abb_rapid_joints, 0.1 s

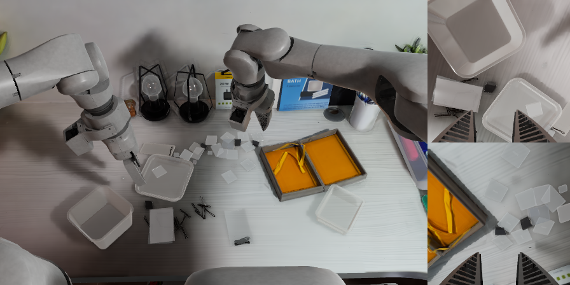R joints 7 -20 -103 -74 -18 6 74, 651 -79 123, 32 -15 -93, 43 90 0, 44. L joints -21 63 109 -118 133 -65 46, 473 221 142, 7 -15 -99, 95 32 1, 48. Camera -94 39 891, 66 0 -75, -1 -100 -1
T_ROB_R: MoveAbsJ [7.0,-19.9,-103.4,-73.5,-18.0,6.0,74.3], vmax, fine, tool0;
T_ROB_R: g_MoveTo 43.7;
T_ROB_L: MoveAbsJ [-21.5,63.4,109.4,-117.9,133.2,-65.2,46.3], vmax, fine, tool0;
T_ROB_L: g_MoveTo 47.6;

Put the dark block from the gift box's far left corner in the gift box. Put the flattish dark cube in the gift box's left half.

T_ROB_R: MoveAbsJ [3.1,-14.6,-107.4,-62.2,-17.9,8.3,68.1], vmax, fine, tool0;
T_ROB_R: g_MoveTo 44.0;
T_ROB_L: MoveAbsJ [-10.4,61.6,96.4,-112.7,100.6,-79.1,12.4], vmax, fine, tool0;
T_ROB_L: g_MoveTo 47.0;
